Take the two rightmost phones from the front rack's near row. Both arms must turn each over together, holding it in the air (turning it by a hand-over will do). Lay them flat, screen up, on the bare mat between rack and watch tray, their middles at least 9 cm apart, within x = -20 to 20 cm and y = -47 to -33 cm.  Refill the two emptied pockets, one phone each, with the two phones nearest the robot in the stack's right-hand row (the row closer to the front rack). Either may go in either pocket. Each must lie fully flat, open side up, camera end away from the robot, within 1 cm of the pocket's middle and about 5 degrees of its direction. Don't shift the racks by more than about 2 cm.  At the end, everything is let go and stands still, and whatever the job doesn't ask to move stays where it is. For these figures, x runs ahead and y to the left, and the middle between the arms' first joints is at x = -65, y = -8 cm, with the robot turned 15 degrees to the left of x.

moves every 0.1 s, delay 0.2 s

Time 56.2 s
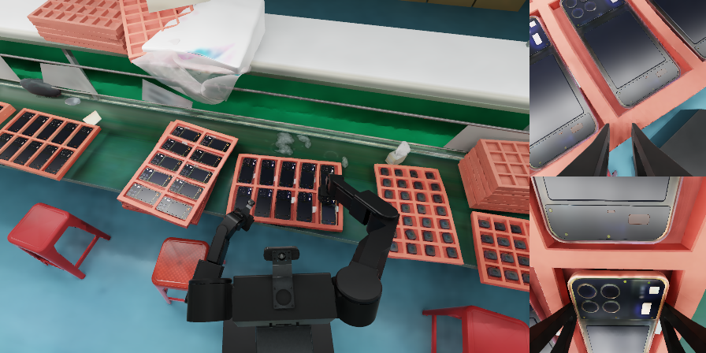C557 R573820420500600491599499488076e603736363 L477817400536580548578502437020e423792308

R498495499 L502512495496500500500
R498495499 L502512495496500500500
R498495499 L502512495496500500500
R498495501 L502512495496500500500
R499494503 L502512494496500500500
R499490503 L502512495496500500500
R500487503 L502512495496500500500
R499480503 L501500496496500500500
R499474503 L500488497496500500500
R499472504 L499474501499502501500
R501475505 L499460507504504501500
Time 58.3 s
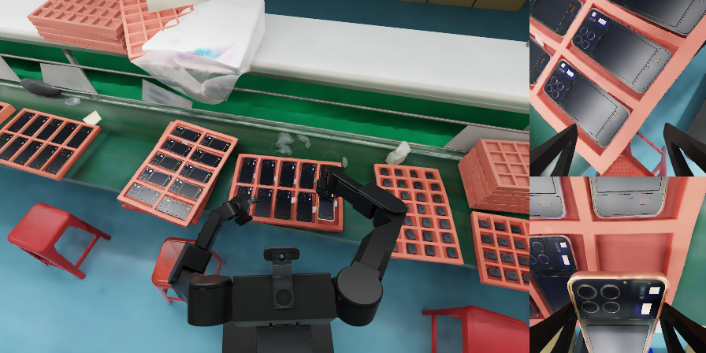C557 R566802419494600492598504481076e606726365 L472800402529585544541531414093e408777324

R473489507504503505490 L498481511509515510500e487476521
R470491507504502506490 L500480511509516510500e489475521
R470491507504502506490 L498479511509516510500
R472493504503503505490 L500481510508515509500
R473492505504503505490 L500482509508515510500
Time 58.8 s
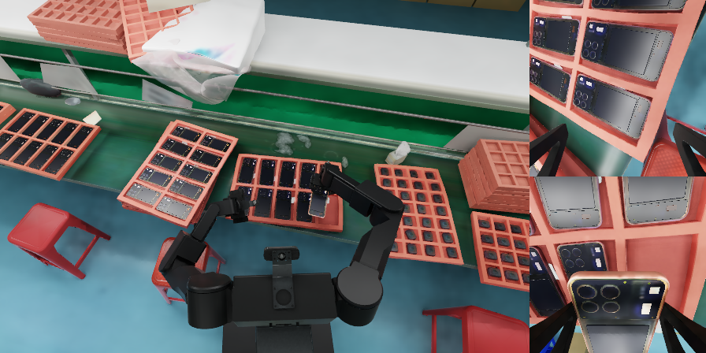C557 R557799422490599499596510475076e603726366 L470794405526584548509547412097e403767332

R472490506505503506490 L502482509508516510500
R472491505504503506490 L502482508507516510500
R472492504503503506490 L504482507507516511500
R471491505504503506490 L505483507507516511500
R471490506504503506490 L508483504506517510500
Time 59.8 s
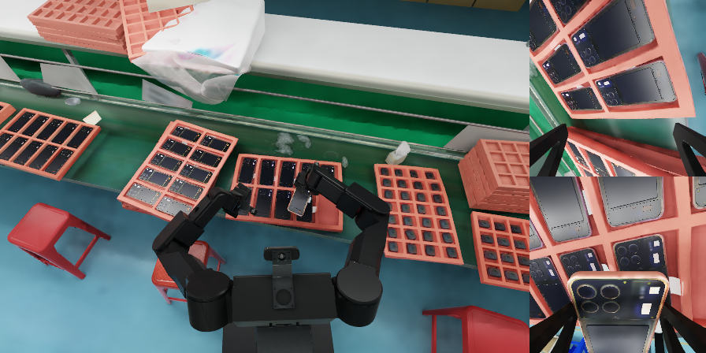C557 R538797425479597511590523462076e595735368 L469789408517586547444548432097e401749346

R474489506504504506490 L514487497504518512500
R474490505503504506490 L518490494503519512500
R472490504504503506490 L521488495504519512500e513459525
R473490505504504506490 L523487495504520511500e517455526
R475491504503504506490 L523487494503521512500
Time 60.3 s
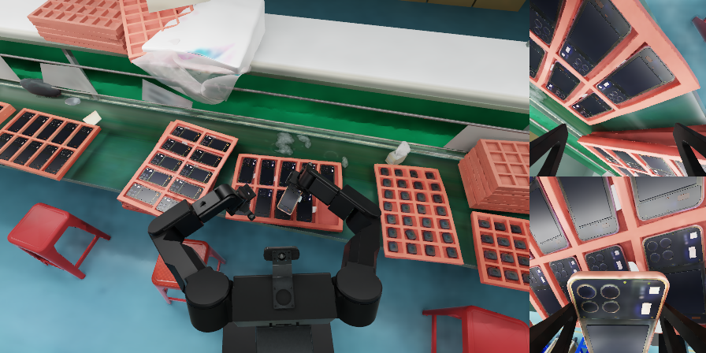C557 R528796426474595516586530458076e590741368 L468788408508588547421534449097e402735354

R474490505503504507490 L522490494503519512500
R475490506504504507490 L525492491502520512500
R476491506504504506490 L524490493503520512500e530457522
R477492505503504505490 L522489493503520513500e533454521
R477491506503505506490 L520490492502520514500
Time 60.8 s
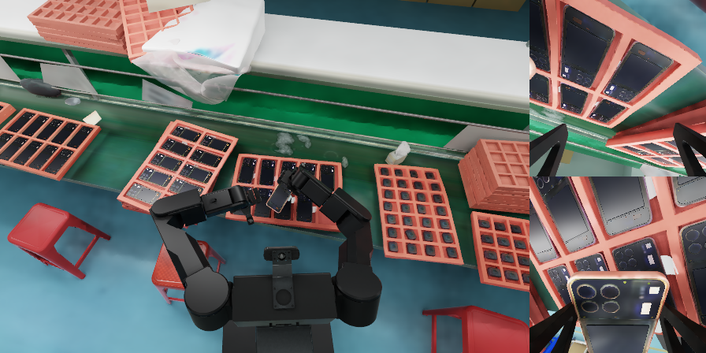C557 R517795427469592523580538454076e583747368 L472787407501588548405515474097e409719364

R478490507504505506490 L521492492502520513500
R479492506503505505490 L520494490501520513500
R479493506503505505490 L520492492502520513500
R478492507503505506490 L520492491502520513500
R487493505502504504490 L519493491502520513500
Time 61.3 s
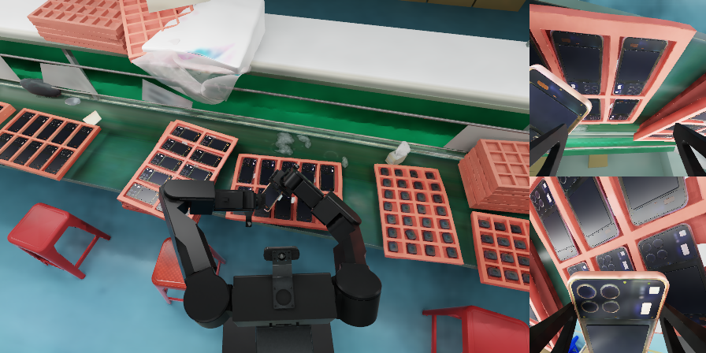C557 R507793428465589529575545452076e576753367 L476786405493587549400492501097e423702371

R496495504501502502490 L517493491502519514500
R503494505 L516493491502519514500
R504494505 L518494490501520514500
R504494506 L516494490501519514500
R503494506 L515493491502519514500e536484499
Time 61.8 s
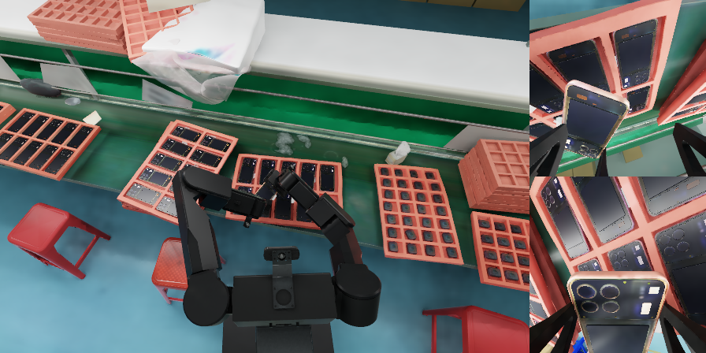C557 R502793428463587531572548450076e571756367 L481785404487583554410467530097e441690375

R503496504 L515499497501518513500e527497501
R502499502 L513508499499515512500
R501499501 L509507499499509508500
L506513497498502502500
L506511501e501513503
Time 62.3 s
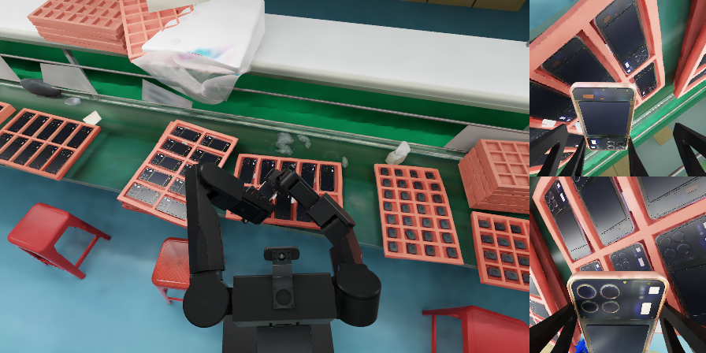C557 R502792429462587532571549450076e571756366 L486784406486578560428450548097e451687375

L507509505
L506508503
L507505503
L506505503e496512502
L506506502e493515502
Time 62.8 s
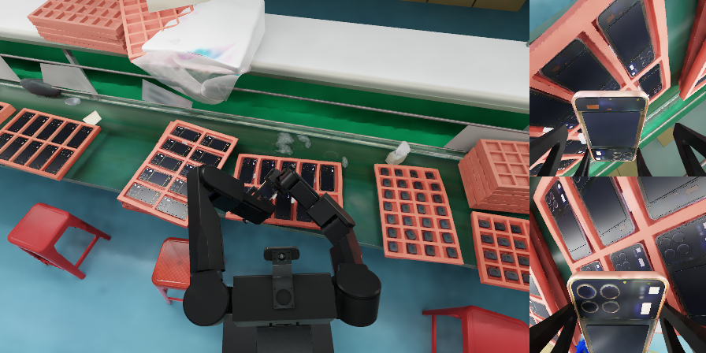C557 R502792429462587532571549450076e571756366 L486788408485579560429449549097e451693376

L504509499
L501504501
L503500501
L504500498e498504500
L504500497e498504500
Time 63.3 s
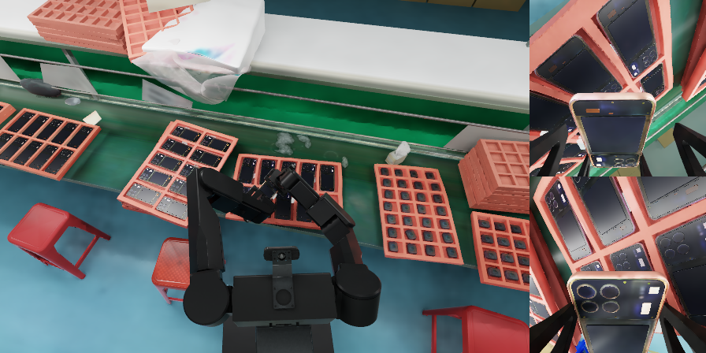C557 R502792429462587532571549450076e571756366 L487791410485579560429449549097e449697377

L503502496
L502500497
L503499498
L503499498
L502499499
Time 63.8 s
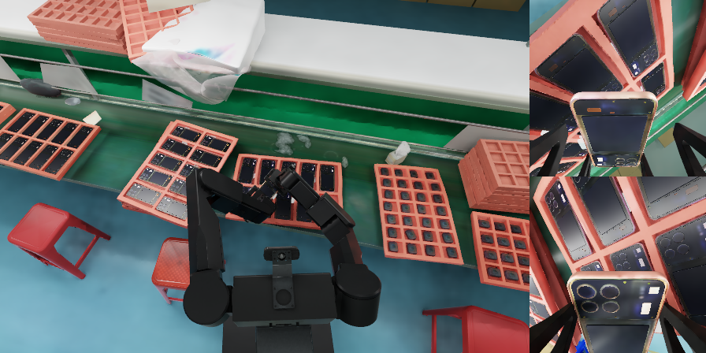C557 R502792429462587532571549450076e571756366 L488791410485579560429450549097e449698377

L502500499
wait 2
L501505502500502500500
L500509503
L497509503
L495509505e489516501
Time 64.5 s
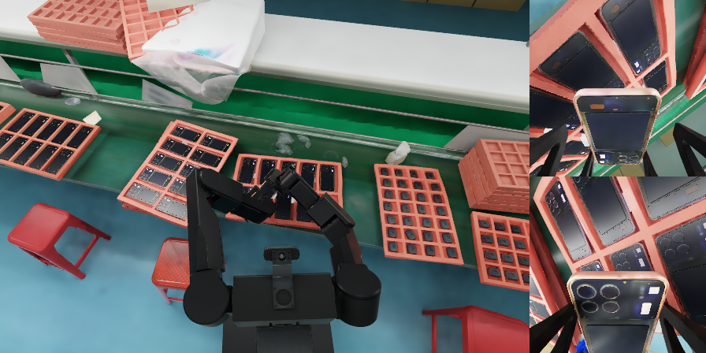C557 R502792429462587532571549450076e571756366 L489791410487579559430450551097e449698377

L495507507e487518500
L491513503499497499500
L492508506
L495505507
L494506507e488514499
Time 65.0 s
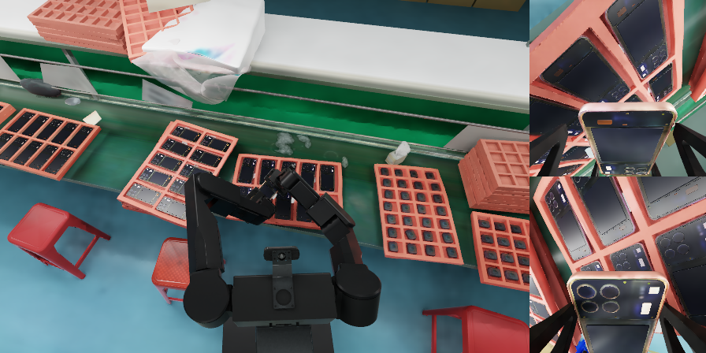C557 R502792429462587532571549450076e571756366 L489795411488580559430451552097e445705377

L494507505e486517499
L492508502498497499500
L494503504
L496498506
L496499505
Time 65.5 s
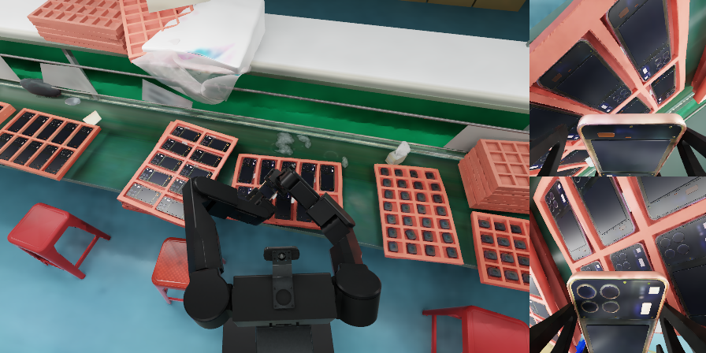C557 R502792429462587532571549450076e571756366 L488797411488580559430451552097e442709377

L496499505
L496499504
L496499503501499500460
L498499502501499500460
L499499501501499500460
L501500500500500500460
